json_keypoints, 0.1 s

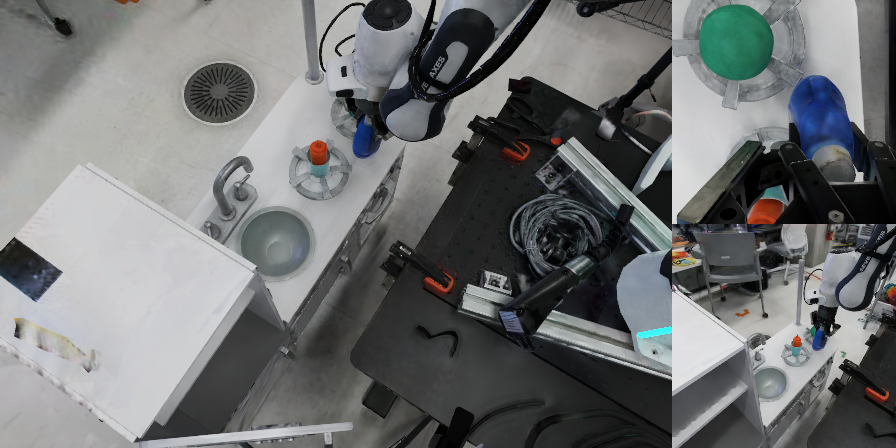R 554 -95 106, 2 -1 -100, -99 10 -2, 39. Camera 283 408 1081, 20 -29 -94, -82 -57 0
{"arm": {"points": [551.3, -94.0, 226.0, 583.5, -97.8, 106.7, 524.9, -91.7, 105.3]}}

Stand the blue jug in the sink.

{"arm": {"points": [543.6, -93.3, 259.2, 554.3, -94.1, 139.3, 534.1, -91.9, 139.2]}}
